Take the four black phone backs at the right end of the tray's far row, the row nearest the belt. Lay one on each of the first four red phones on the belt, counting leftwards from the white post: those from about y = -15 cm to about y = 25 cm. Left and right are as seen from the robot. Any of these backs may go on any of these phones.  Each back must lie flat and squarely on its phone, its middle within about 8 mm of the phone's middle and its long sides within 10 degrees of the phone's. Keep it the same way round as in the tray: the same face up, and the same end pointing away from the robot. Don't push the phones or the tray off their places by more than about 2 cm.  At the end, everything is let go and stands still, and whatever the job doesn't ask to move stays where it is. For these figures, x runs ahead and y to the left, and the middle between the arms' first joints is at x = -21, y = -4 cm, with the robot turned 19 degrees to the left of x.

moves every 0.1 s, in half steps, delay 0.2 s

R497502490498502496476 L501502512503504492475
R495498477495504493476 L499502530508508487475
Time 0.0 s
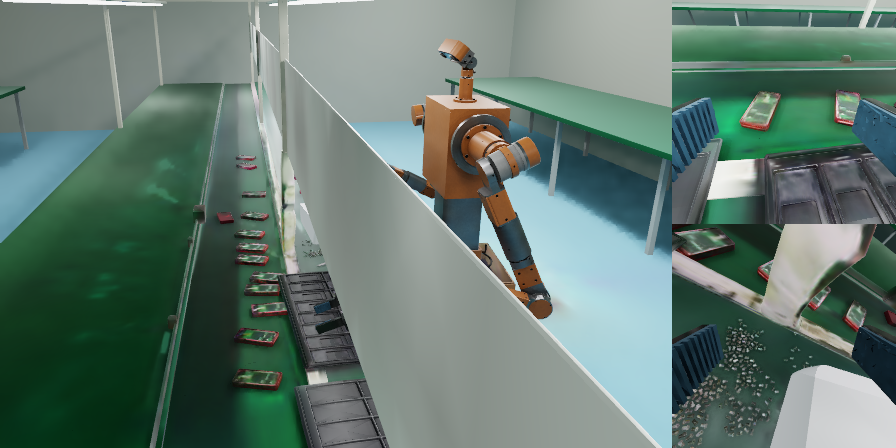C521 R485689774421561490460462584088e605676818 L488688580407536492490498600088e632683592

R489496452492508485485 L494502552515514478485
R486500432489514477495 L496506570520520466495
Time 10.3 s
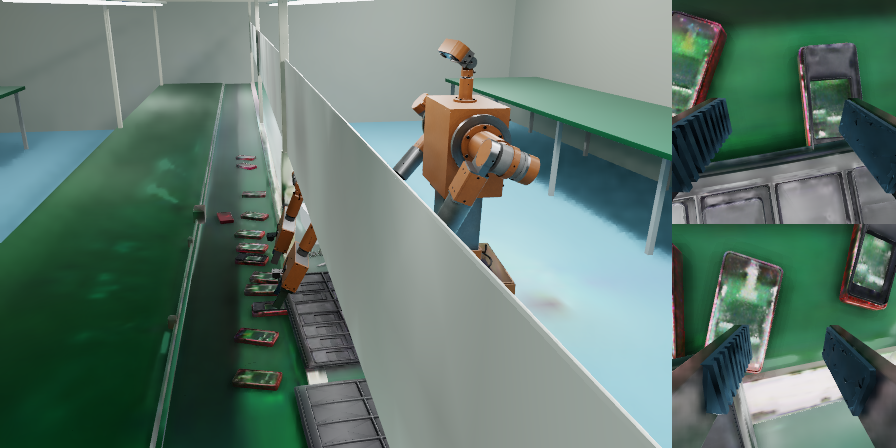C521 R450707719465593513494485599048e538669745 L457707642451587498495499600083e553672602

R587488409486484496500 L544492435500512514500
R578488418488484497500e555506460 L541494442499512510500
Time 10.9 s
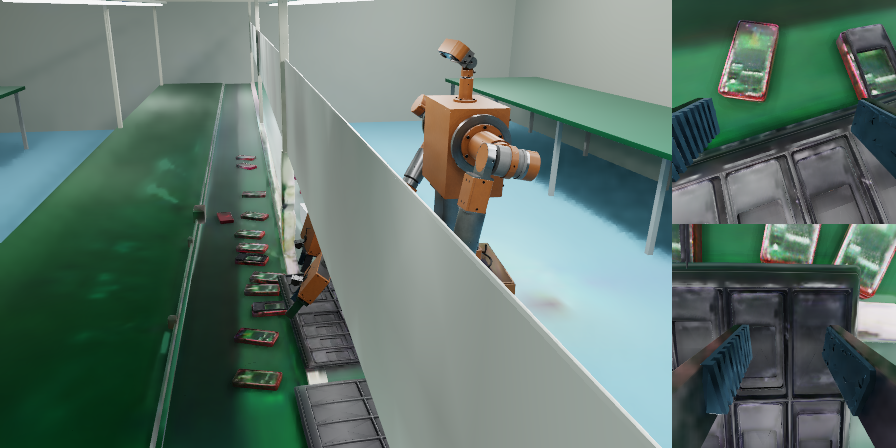C521 R474704693470595495477498597048e554671735 L469704624439579505508500600087e571679579

R509534493 L517498478500504504500
R504530498 L512500485
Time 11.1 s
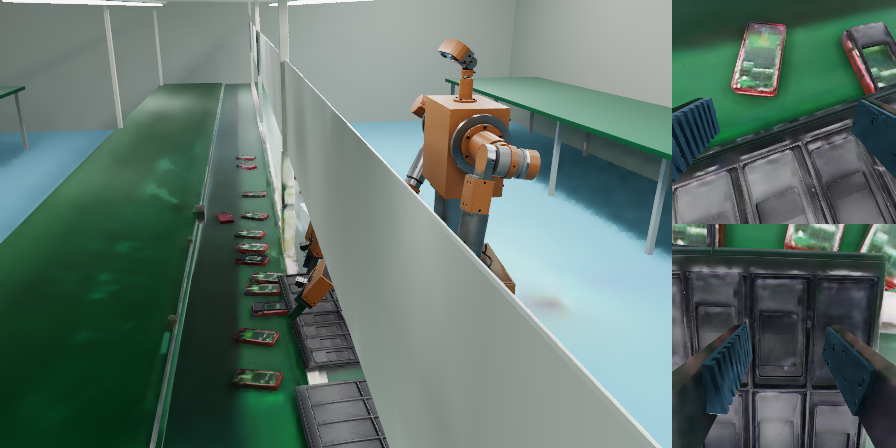C521 R477706691469595493475499597048e557672734 L471703621437578507510500599087e575680575

R502524500e499506512 L507500489
R500516500e495504511 L505498493500502502500
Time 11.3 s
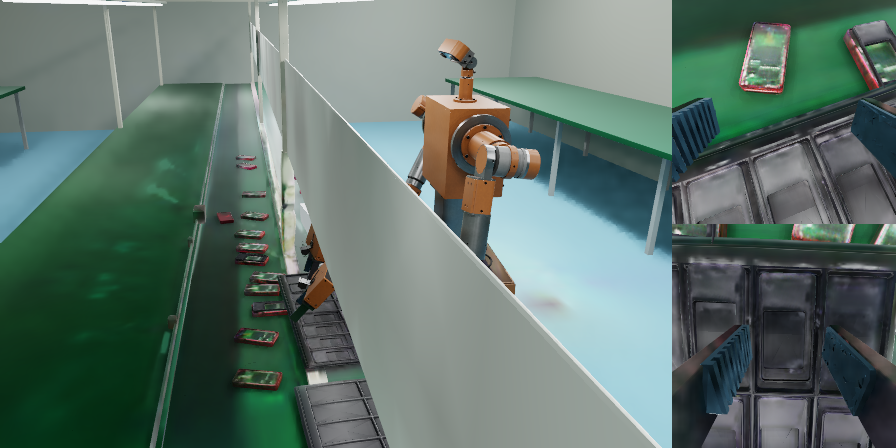C521 R477709690470595493475499597048e558673735 L472703619437577507511500599087e577680573

R500510502 L502500496
R500504500 Le505504507
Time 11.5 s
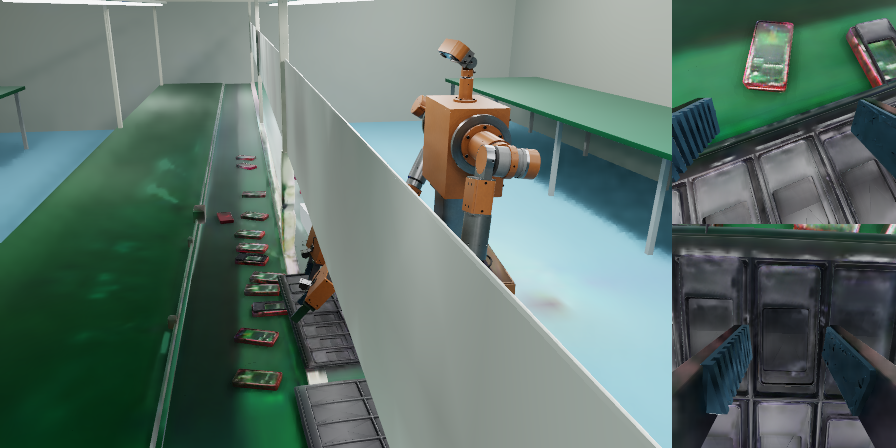C521 R477711690470595493475499597048e558673736 L473703618436577507512500599087e577680572

hold
hold
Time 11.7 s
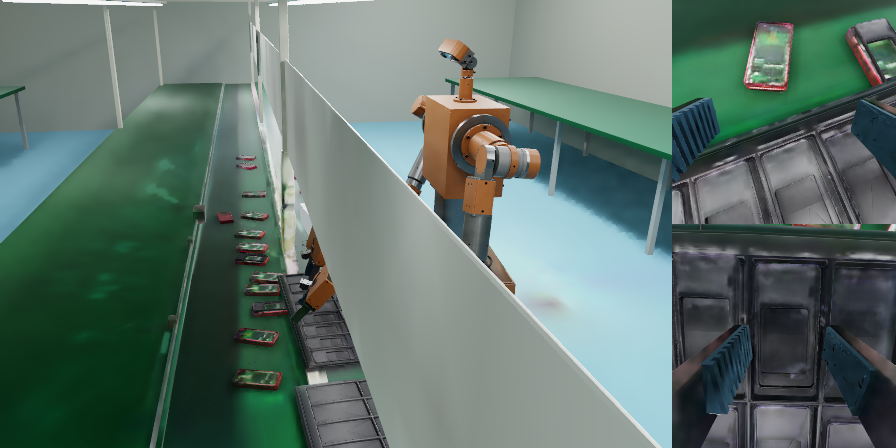C521 R477712690470595493475499597048e558674737 L473703617436577507512501599087e578680571

hold
hold
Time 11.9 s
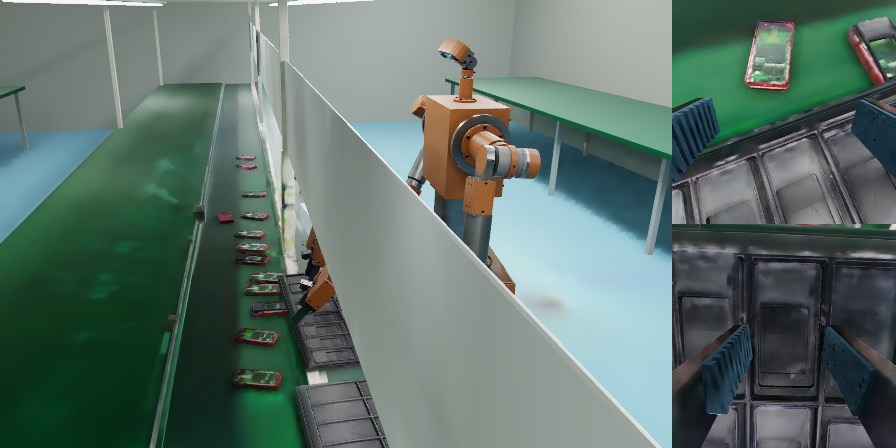C521 R477712690470595493475499597048e558674737 L473703618436577507512501599087e579680572

R490514497500500500468
R479526492500502500468
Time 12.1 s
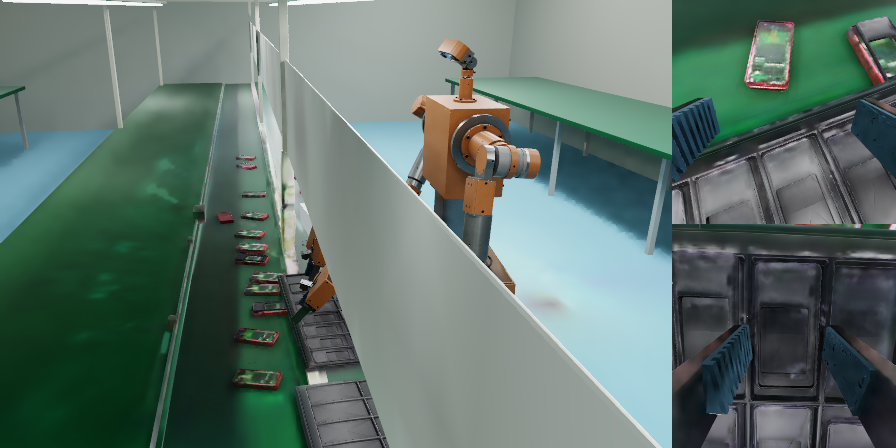C521 R477712690470595493475499597048e558674737 L473703618436577507512501599087e578680572

R487530494500502498478
R496528498500500498490
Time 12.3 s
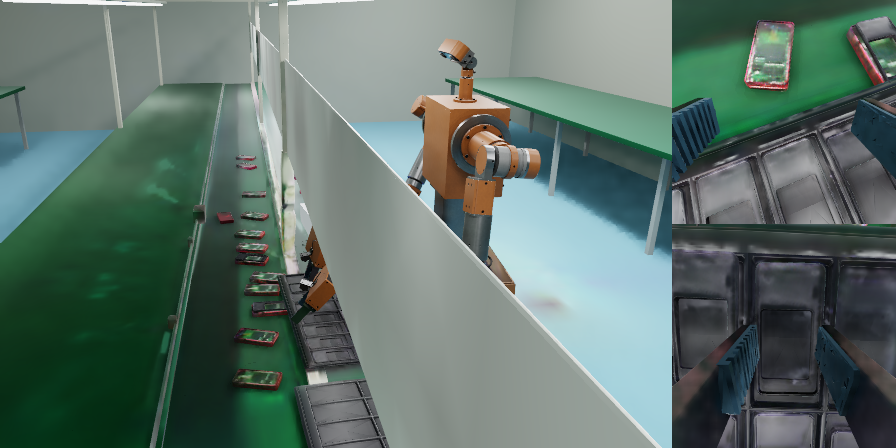C521 R475715689470595493475499597026e557673737 L473703618436577507512501599087e579680572

R500520500
R500512502
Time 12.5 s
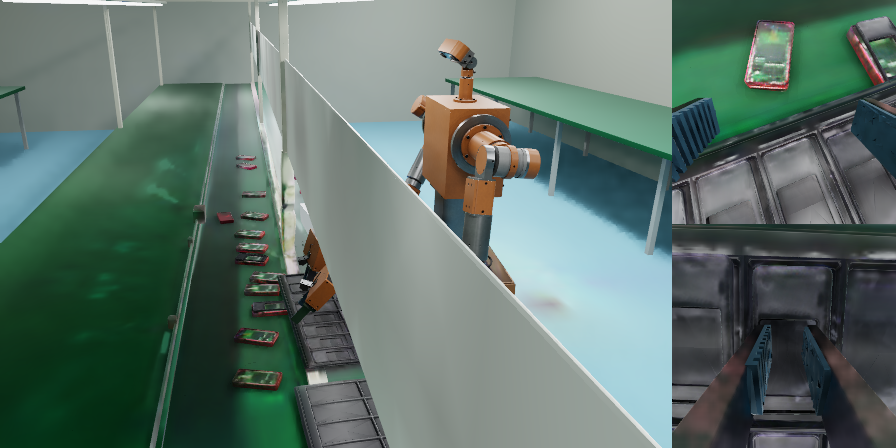C521 R474717689470595493475499597018e557673737 L473703618436577507512501599087e579680572

R500506500500500500521
R502502500500500500521
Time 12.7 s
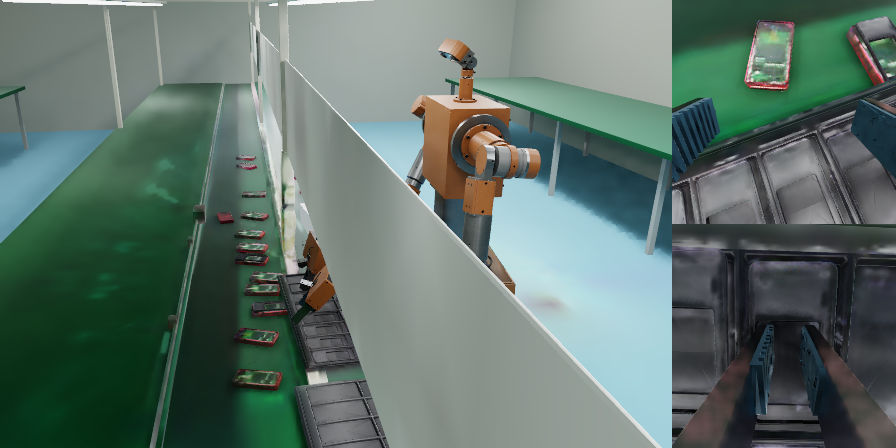C521 R474719689470595493475499597017e557673737 L473703618436577507512501599087e579680572

R500500500500500500512
R500500500500500500510
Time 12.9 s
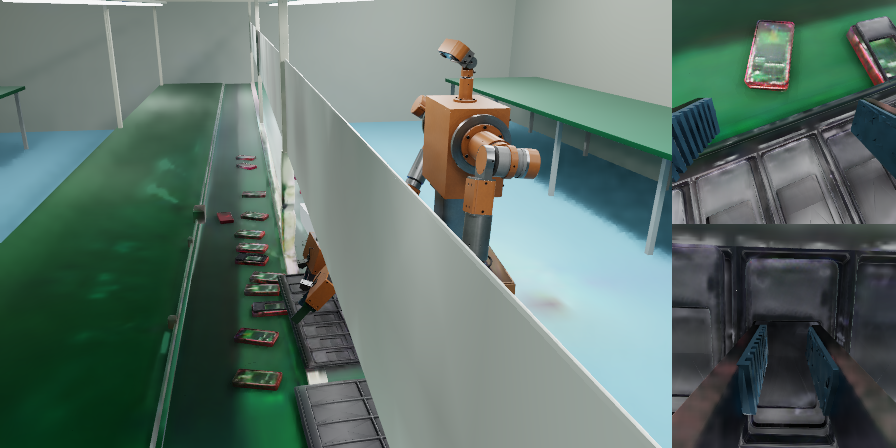C521 R474719689470595493475499597027e557673737 L473703618436577507512501599087e579680572

R500500500500500500510
R500500500500500500510
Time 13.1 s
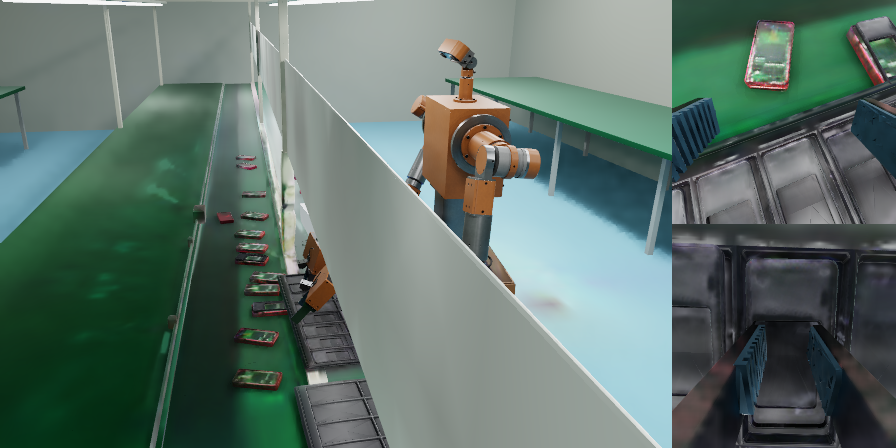C521 R474719689470595493475499597027e557674737 L473703618436577507512501599087e579680572

R500490500500500500510
R500480500500500500510
R488470501500504500510
R478464501500508502510
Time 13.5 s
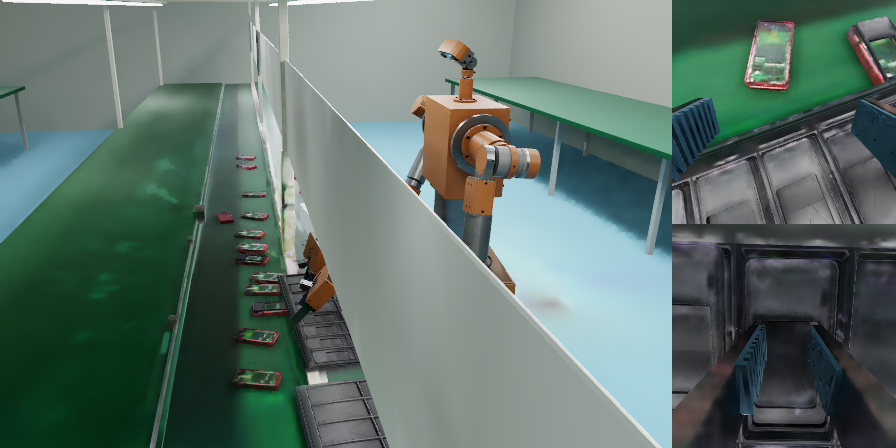C521 R475718689471595493476499597027e556673737 L473703618436577507512501599087e579680572

R447474502500518502510
R423488503500528500510
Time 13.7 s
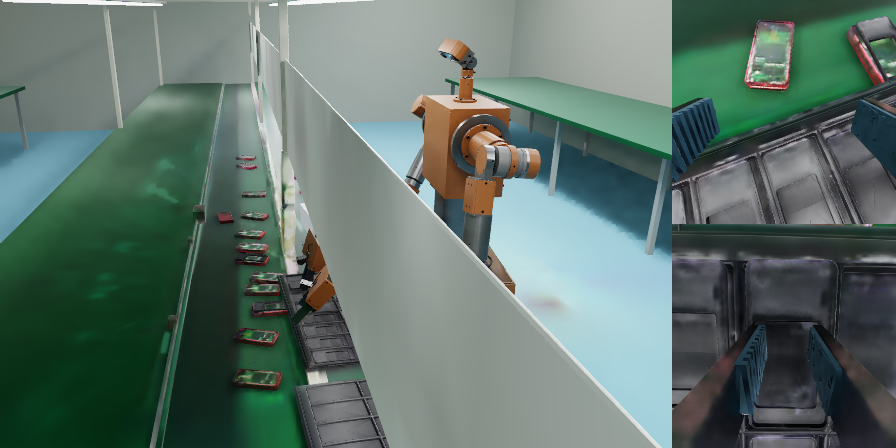C521 R472714690470595494478499598027e554672736 L473703618436577507512501599087e579680572

R409490504500532500510
R403488505500534500510
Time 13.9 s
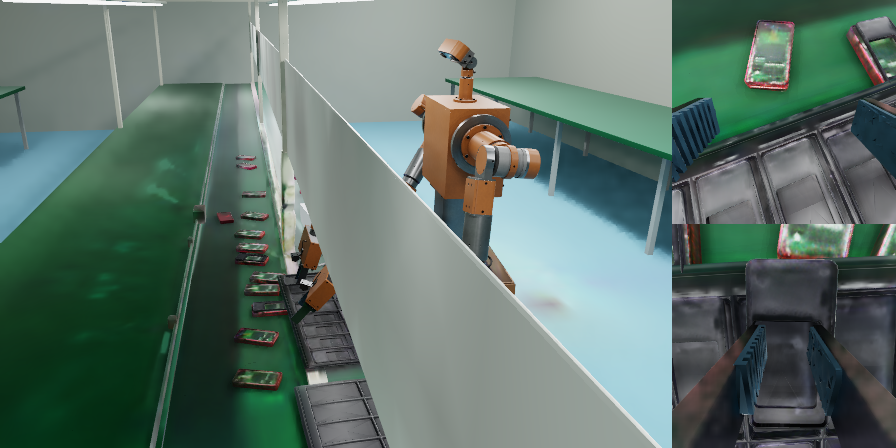C521 R464713690470595498489499599027e548668734 L473703618436577507512501599087e579680572

R417488505500528500510
R433488502500522500510
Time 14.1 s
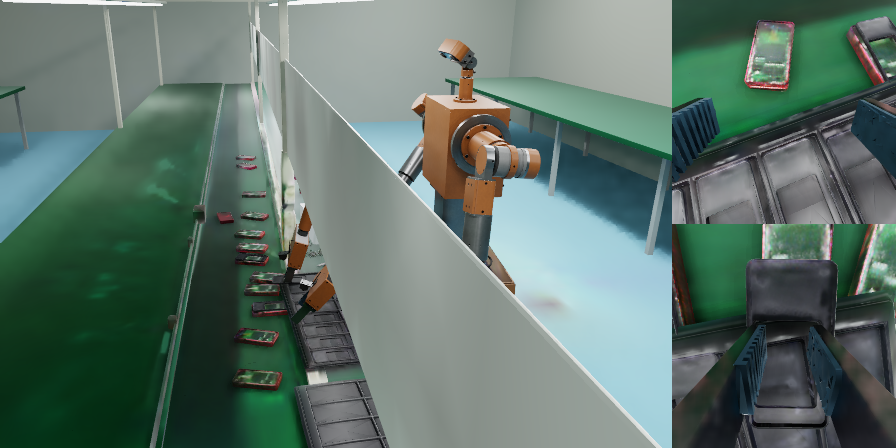C521 R454712691470595502503499600027e540662732 L473703618436577507512501599087e579680572

R451490503500516500510
R470496501500510500510
